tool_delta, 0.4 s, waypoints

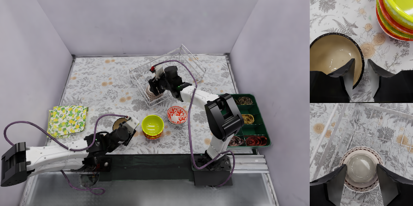R -12 768 535, -66 50 55, 64 1 76, 57. L -141 827 278, 41 63 65, 77 14 -62, 25. Camera 888, -1 88 48, 100 1 0

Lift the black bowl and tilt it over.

R502500498500500500515 L501500498500500500475
